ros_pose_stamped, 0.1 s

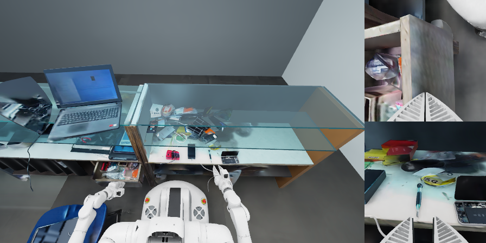R 455 -319 476, 88 9 -48, 10 -99 1, 26. L 381 426 311, 61 -13 -78, -79 1 -62, 0. Camera -73 -58 1569, 68 1 -74, 1 -100 0
right_pose: {position: {x: 0.4547, y: -0.3192, z: 0.4763}, orientation: {x: -0.858, y: -0.046, z: -0.511, w: 0.023}}
right_gripper: {position: 0.0265}
left_pose: {position: {x: 0.3806, y: 0.4264, z: 0.3108}, orientation: {x: -0.647, y: 0.687, z: -0.272, w: 0.187}}
left_gripper: {position: 0.0000}

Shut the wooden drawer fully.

right_pose: {position: {x: 0.4547, y: -0.3191, z: 0.4763}, orientation: {x: -0.858, y: -0.046, z: -0.510, w: 0.023}}
right_gripper: {position: 0.0283}
left_pose: {position: {x: 0.4104, y: 0.4268, z: 0.3127}, orientation: {x: -0.650, y: 0.684, z: -0.275, w: 0.185}}
